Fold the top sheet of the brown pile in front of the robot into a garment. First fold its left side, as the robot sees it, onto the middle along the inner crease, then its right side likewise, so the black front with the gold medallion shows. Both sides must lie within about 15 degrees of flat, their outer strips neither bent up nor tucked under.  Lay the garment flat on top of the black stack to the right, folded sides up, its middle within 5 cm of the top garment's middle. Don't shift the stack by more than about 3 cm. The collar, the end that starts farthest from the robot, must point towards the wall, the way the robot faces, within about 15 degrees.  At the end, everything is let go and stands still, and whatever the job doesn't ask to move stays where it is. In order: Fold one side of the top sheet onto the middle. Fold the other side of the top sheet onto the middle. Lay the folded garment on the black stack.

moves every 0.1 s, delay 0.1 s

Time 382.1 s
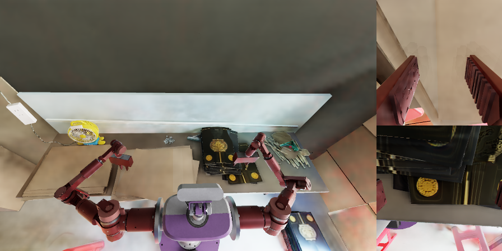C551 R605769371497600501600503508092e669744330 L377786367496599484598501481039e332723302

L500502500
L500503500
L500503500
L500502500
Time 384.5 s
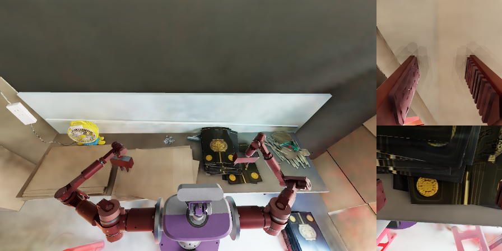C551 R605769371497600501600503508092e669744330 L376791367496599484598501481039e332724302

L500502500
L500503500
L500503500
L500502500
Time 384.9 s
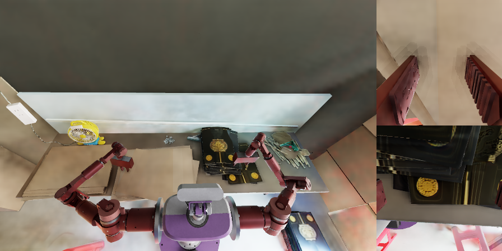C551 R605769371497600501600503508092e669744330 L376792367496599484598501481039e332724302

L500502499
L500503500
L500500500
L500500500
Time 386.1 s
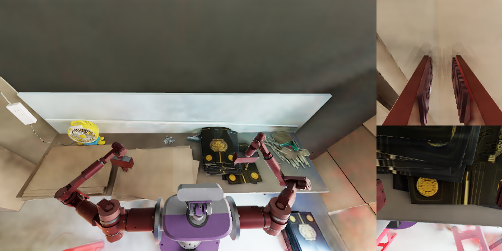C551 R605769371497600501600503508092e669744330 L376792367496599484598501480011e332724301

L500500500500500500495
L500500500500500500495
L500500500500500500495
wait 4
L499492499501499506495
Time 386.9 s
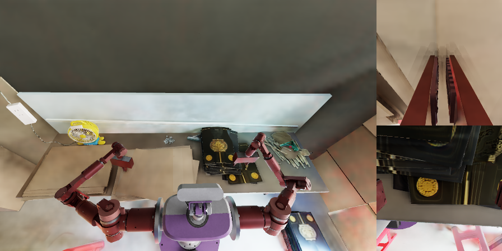C551 R605769371497600501600503508092e669744330 L376792367496599484598501481006e333724302

L497485498503498512495
L497483498503497513495
L497483498502496513495
L498485498502496512495
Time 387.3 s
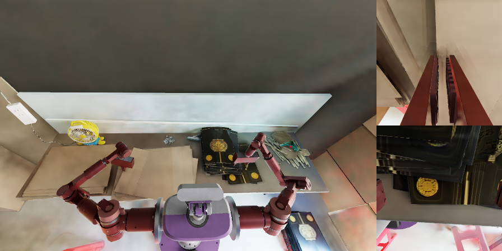C551 R605769371497600501600503508092e669744330 L375786366480597485597517486006e334724305

L498486498502497511495
L499492499501498506495
hold
hold
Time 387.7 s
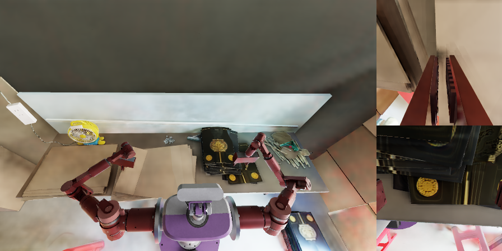C551 R605769371497600501600503508092e669744330 L375782365469594486595529489006e336724310

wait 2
L501502501500501499495
L502503501500502498495
L502503501500503498495
L502502501500502498495
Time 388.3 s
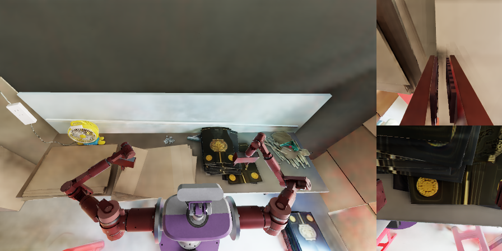C551 R605769371497600501600503508092e669744330 L375783366470595487595528488006e336724310

L501502500
L501502501499501499495
L502502501499502499495
L502502501500502499495
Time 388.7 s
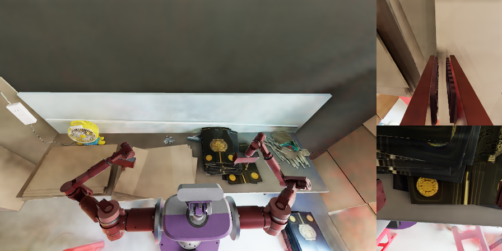C551 R605769371497600501600503508092e669744330 L375783366472595487595526486006e336724309

L501502500500501498495e501507498
L501501500e501507498
L502502500499501499495
L502502501
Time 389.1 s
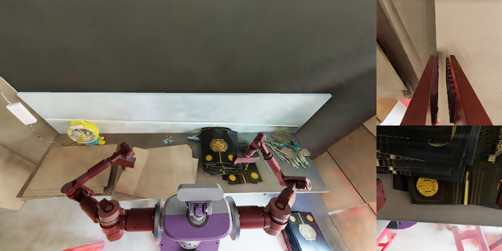C551 R605769371497600501600503508092e669744330 L376784366474596487596524484006e336725309

L501502501500501499495
L501502500500502498495
L501502500
L501502501499501498495
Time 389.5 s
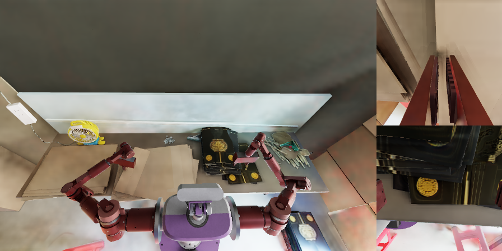C551 R605769371497600501600503508092e669744330 L377785367475596487596523482006e336726309

L501502501
hold
Le501506498
Le501506498
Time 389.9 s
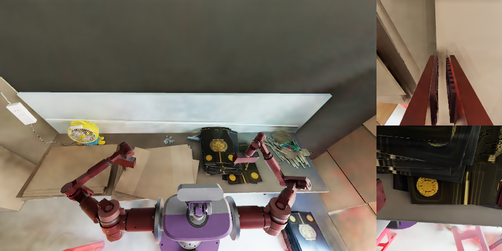C551 R605769371497600501600503508092e669744330 L377785367477596487596521481006e336726308

hold
hold
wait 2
R496500504e497501503
R484501515502498503500e490504510
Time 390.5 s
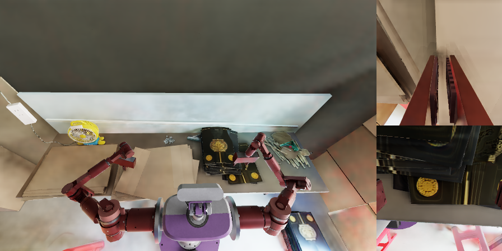C551 R604769371497600501600503509092e668744331 L377785367477596487596520482006e336727308

R468502529504497506500e480507517
R453504541504496507500e468509526
R438504549506494508500e457511532
R425505554507493509500e447511534
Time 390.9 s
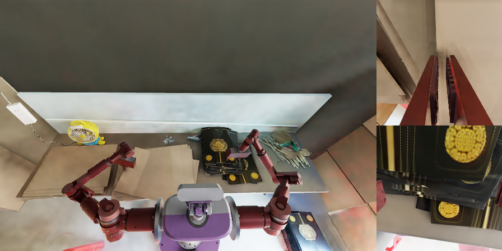C551 R588771385487599506598512514092e657747338 L377785367477596487596520481006e336727308

R414506556507492509500e438511534
R405507554508491508500e429509532
R398508547509490506500e423507527
R393510539509490504500e418503521
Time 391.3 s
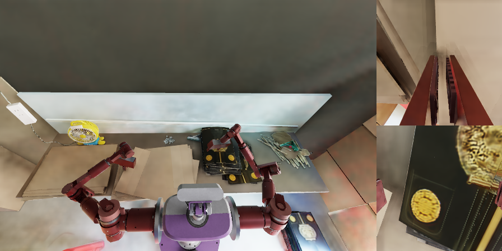C551 R550774408474595515594521528092e629751351 L377785367477596487596520481006e336727308

R391511530510489502500e416500514
R392511519511488500500e417497506
R397511508511488498500e420495499
R405509499510487497500e426493493
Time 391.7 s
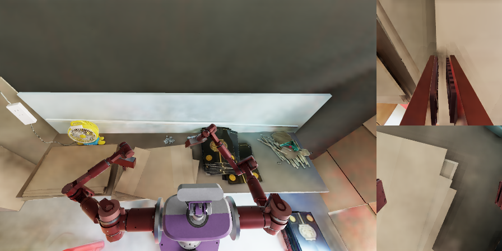C551 R504779419468591525587517546092e595751355 L377785367477596487596520481006e336727308

R414508492510487496500e434491489
R426507488509489496500e444492486
R441505487508491497500e455493486
R457502488506493497500e468494488
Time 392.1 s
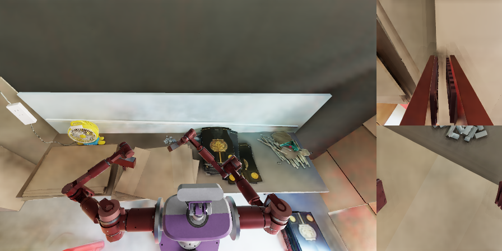C551 R469783416467589533578505563092e569748350 L377785367477596487596520481006e336727308

R476501492503496498500e481496493
R491500497e494499497
hold
hold
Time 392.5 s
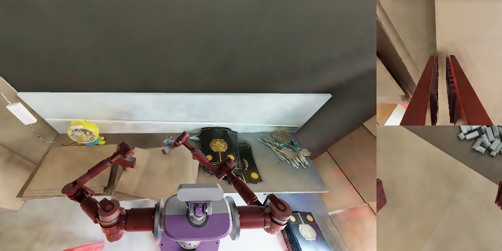C551 R460783413468588535574501567092e561746347 L377785367477596487596520481006e336727308

hold
hold
R499501500500500500460
R499502500500500500460
R499502500500500500460
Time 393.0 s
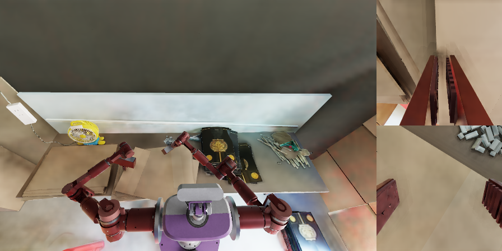C551 R460784413468588535574501567063e561746347 L377785367477596487596520481006e336727308

R498502500500500500473
R498502500500500500491e494504493
R498502500e493505492
R498502499
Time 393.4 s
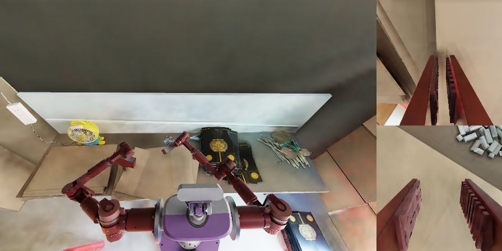C551 R460784414468588536574500567032e560747346 L377785367477596487596520481006e336727308

R498502500
R499502500
R499501500
R498502501
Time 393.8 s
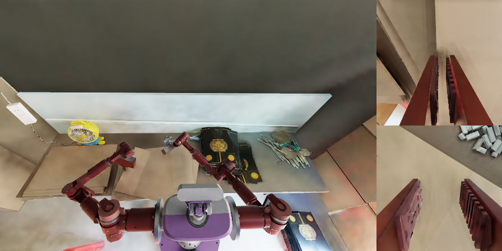C551 R460785414468588536575500567031e558747345 L377785367477596487596520481006e336727308

R498502501
R498502500e495503494
R499502500e495504494
R498502499
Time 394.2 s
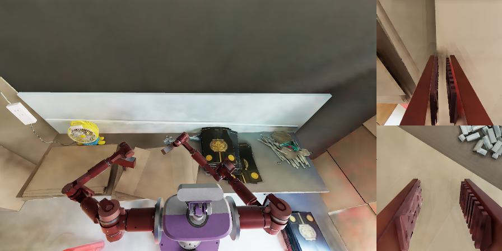C551 R459786414468588536574500567031e557748344 L377785367477596487596520481006e336727308

R498502500
R498502500
R499502500
R499502500
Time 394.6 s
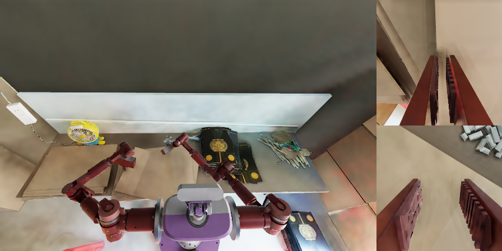C551 R458786414468588536575500567031e557748343 L377785367477596487596520481006e336727308

R499502500
R498502500
R498502501
R499502501
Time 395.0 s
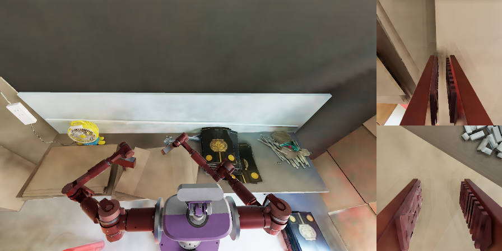C551 R458787414468588535575501567031e556748343 L377785367477596487596520481006e336727308

R499502500
R498502500
R498502500
R498502500e496502495
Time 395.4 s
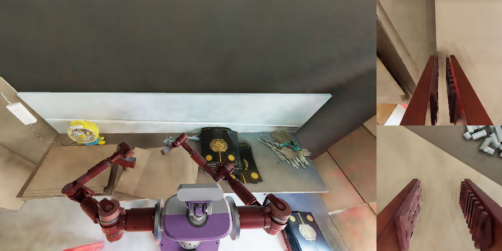C551 R457788414468588535575501567031e556748342 L377785367477596487596520481006e336727308

R498502500e496502495
R498502499
R499501500
R499502500
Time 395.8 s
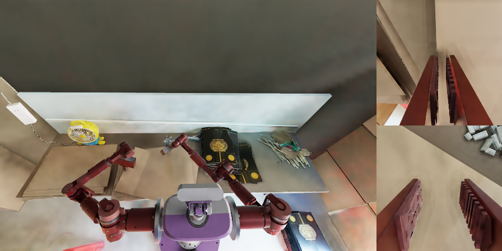C551 R457789414468588536575500567031e555748341 L377785367477596487596520481006e336727308

R498502500
R498502500
R498502500
R498502501
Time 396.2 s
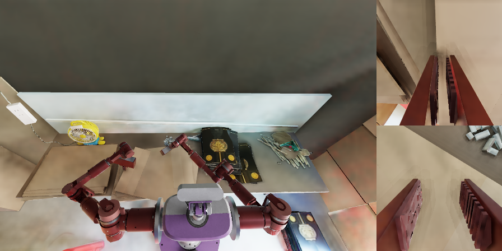C551 R456790414468588535575500567031e554748341 L377785367477596487596520481006e336727308

R499502500
R500502500
R500502500
R499502500
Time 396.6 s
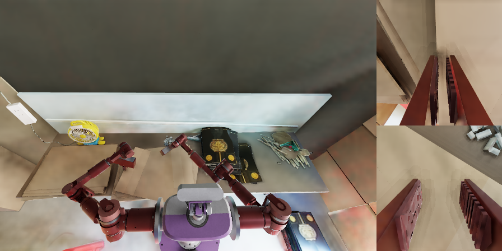C551 R456790415468588536574500567031e554748341 L377785367477596487596520481006e336727308

R499503500
R500503500
R500502500
R500502500
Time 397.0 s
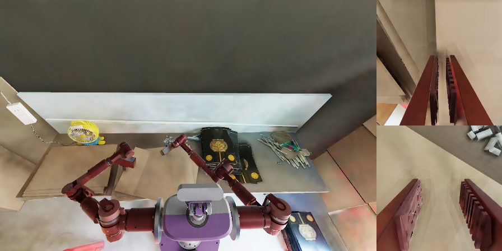C551 R456791415468588536574500567031e554748341 L377785367477596487596520481006e336727308

R500503499
R500503499
R500502500
R500502500
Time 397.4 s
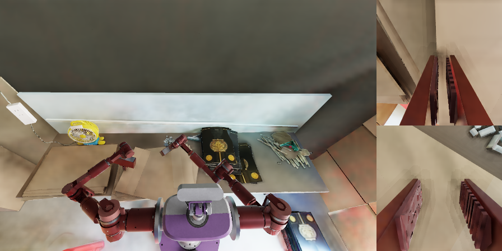C551 R456792414468588536574500567031e554748341 L377785367477596487596520481006e336727308

R499503500
R499503500
R500502500
R500502500
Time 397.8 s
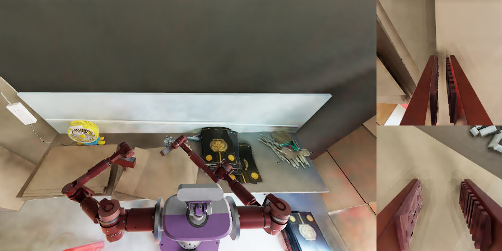C551 R456793415468588536574500567031e554748341 L377785367477596487596520481006e336727308

R500503500
R500503500
R500503499
R500503499
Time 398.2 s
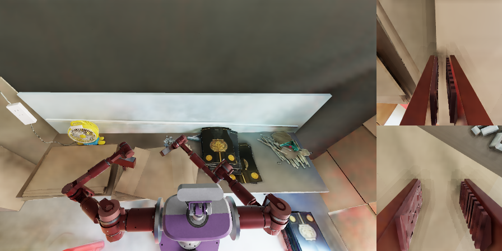C551 R455794414467588536574500567031e555749341 L377785367477596487596520481006e336727308

R500500500
R500500500
hold
hold
hold
R500502500
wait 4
R502501498 L495500498
R503502496 L489500496
R503503497 L491501497
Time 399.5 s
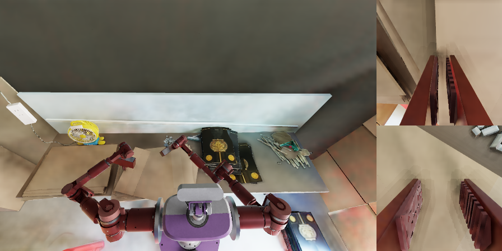C551 R455794414467587536574501567031e555749340 L376785367477596487596520481006e336727307

R503502498 L492501497
R503501497 L490500497
R503502496 L489500497
R503502497 L492500497
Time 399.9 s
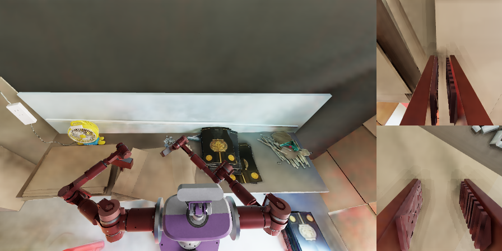C551 R456794413467587536574501567031e556751340 L372786365477596487596520481006e334726304

R503502498 L493500498
R503502498 L493500498
R502501497 L493500498
R502501497 L494500498
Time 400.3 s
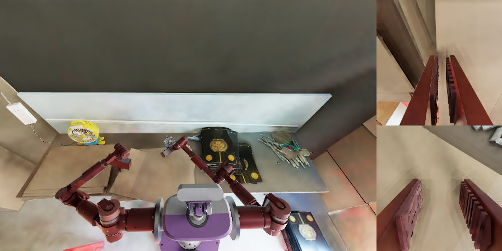C551 R457794413467587536574501567031e557752340 L369786364477596486596520481006e333725301

R502502498 L494500498e499504493
R502502498 L495500498e499505494
R502501498 L496500498
R502502499 L497500499
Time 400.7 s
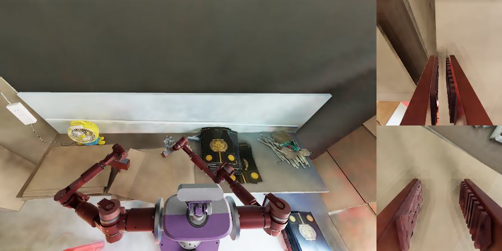C551 R457794412467587536574501567031e557753340 L367785363477596487596520481006e332726299

R502502499 L497500499
R502501498 L497500499
R501501498 L497500499
R501502499 L497500499
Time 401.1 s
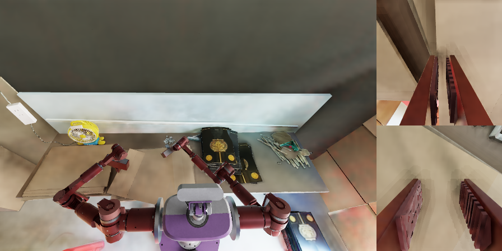C551 R458794411467587536574501567031e558753339 L365785363477596487596520481006e332725298

R502502499 L497500499
R502502499 L497500499
R501502499 L498500499
R501501498 L498500499
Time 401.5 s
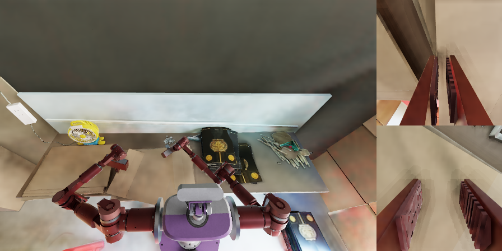C551 R458794411466587536574501567031e558753339 L364785362477596487596520481006e331725297

R502501498 L498500499
R502502499 L498500499e500505496
R501502499 L498501499e500505496
R501501499 L498501499
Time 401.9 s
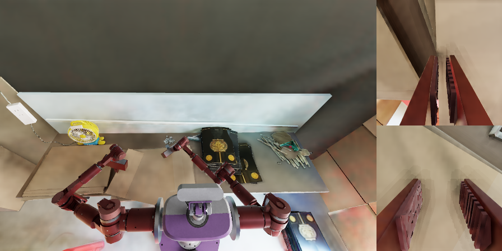C551 R458794411467587536574501567031e558754339 L363785362477596487596521481006e331725296

R501501499 L497500499
R501502499 L498500500
R501502499 L498500500
R501501499
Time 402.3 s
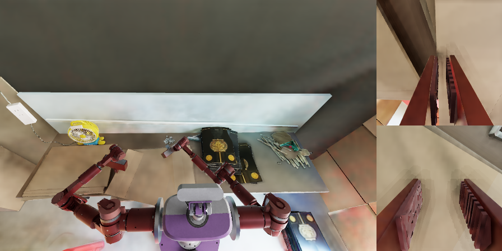C551 R459794411467587536574501567031e558754339 L362786362477596487596520481006e331726296

R501501499
R501502499
R501502499
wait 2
L495500498
R502501499500501500500 L489500496500499499495
R502502498 L486500495
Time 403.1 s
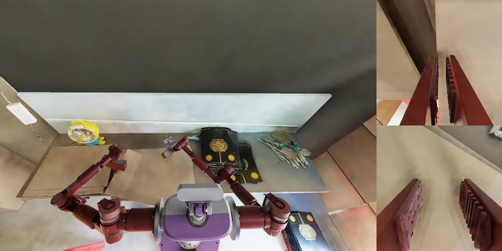C551 R459794411467587536574501567031e559754339 L360785361477596487596520481006e330725294

R502502498500502499500 L487500494
R502501498 L488499494500499501495
R502502498 L487498495500498501495
R502502498499501500500 L487498495500498501495
